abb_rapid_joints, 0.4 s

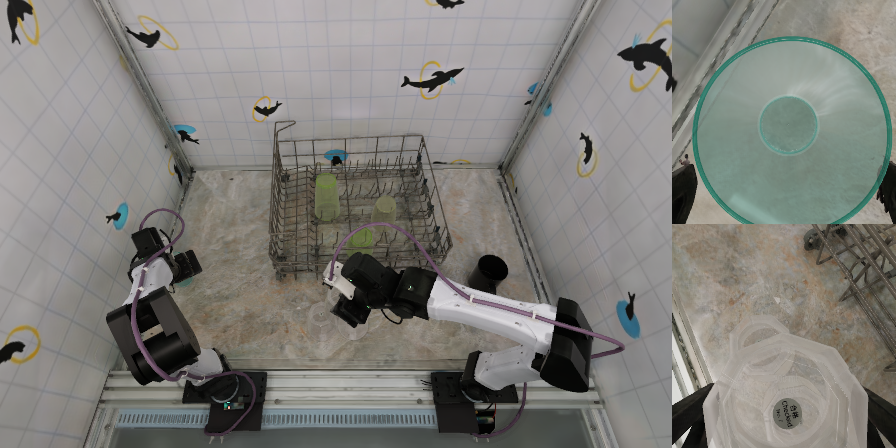R joints 64 78 62 -38 0 -1, 163 17 187, 28 53 -80, 90 -45 3, 70. L joints 30 83 47 -27 -1 0, 284 478 83, 39 25 -89, 52 -85 -1, 95. Camera -171 15 971, 57 2 -82, 0 -100 -2
T_ROB_R: MoveAbsJ [63.9,77.5,62.1,-37.7,0.5,-0.5], vmax, fine, tool0;
T_ROB_R: g_MoveTo 70.4;
T_ROB_L: MoveAbsJ [29.9,82.9,46.8,-26.5,-0.7,0.2], vmax, fine, tool0;
T_ROB_L: g_MoveTo 94.9;

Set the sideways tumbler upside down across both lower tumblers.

T_ROB_R: MoveAbsJ [64.6,78.5,58.9,-31.8,1.1,0.0], vmax, fine, tool0;
T_ROB_R: g_MoveTo 64.8;
T_ROB_L: MoveAbsJ [29.9,87.7,52.8,-26.9,-0.4,0.0], vmax, fine, tool0;
T_ROB_L: g_MoveTo 95.8;
